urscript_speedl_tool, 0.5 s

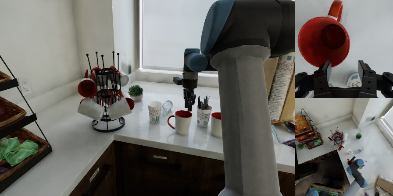R 225 382 884, 1 100 -6, -9 6 99, 43. Camera 515, 0 35 94, 100 -1 0

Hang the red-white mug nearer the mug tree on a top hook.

speedl(in_tool([0.013, 0.002, 0.050, 0.00, 0.01, 0.27]), a=5)
rq_move(126)
